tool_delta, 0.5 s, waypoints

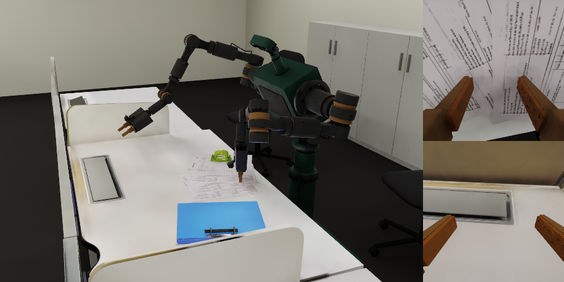R -435 681 1997, -79 50 -35, -42 -1 91, 72. L 124 783 1692, 0 100 0, 1 0 100, 38. Camera 812, 0 34 94, 100 0 0

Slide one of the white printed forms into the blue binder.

R500500500500500500499 L500502513500500498494
